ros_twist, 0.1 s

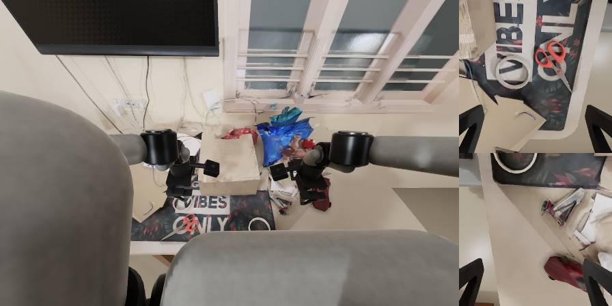R 336 -172 223, -4 2 -100, 100 1 -4, 89. L 353 191 223, 1 1 -100, -100 -2 -1, 89. Base. Camera 63 61 676, 70 -2 -72, -1 -100 1

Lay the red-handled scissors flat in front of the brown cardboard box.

right_twist: {linear: {x: 0.000, y: 0.000, z: 0.000}, angular: {x: 0.00, y: 0.00, z: 0.00}}
right_gripper: {position: 0.089}
left_twist: {linear: {x: 0.000, y: 0.000, z: 0.000}, angular: {x: 0.00, y: 0.00, z: 0.00}}
left_gripper: {position: 0.089}
cmd_vel: {linear: {x: 0.048, y: -0.004}, angular: {z: 0.00}}
